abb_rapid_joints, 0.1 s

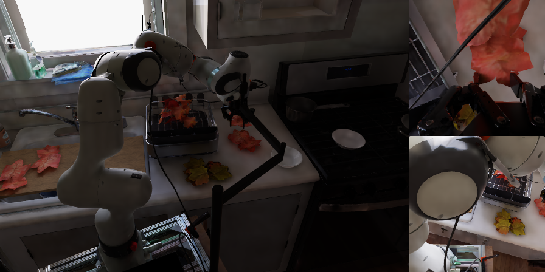R joints -28 25 -42 -107 23 130 143, 272 -597 157, 6 -10 -99, -68 -74 3, 53. Camera -635 10 936, 71 -35 -61, -44 -90 1
MoveAbsJ [-28.0,24.9,-41.8,-106.9,23.0,130.4,143.0], vmax, fine, tool0;
g_MoveTo 52.9;

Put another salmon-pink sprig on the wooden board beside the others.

MoveAbsJ [-21.6,11.6,-43.3,-115.1,12.2,128.6,135.9], vmax, fine, tool0;
g_MoveTo 41.1;
